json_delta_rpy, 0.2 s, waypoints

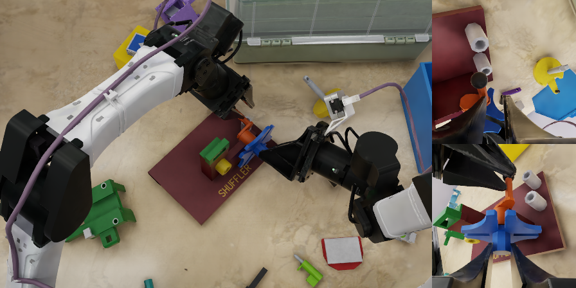R 298 -85 78, 56 81 -18, 49 -50 -71, 22. L 376 -37 98, 21 -31 -93, 67 -64 37, 24. Camera 1 1 849, 38 1 -93, 0 -100 -1

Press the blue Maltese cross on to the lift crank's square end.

{"right": {"position": {"x": -2.4, "y": 0.5, "z": 0.1}, "rotation": {"roll": -0.3, "pitch": -0.1, "yaw": 0.4}, "grip": 0.00}, "left": {"position": {"x": -7.0, "y": 10.8, "z": 0.8}, "rotation": {"roll": 1.8, "pitch": 1.6, "yaw": 0.1}, "grip": 0.27}}
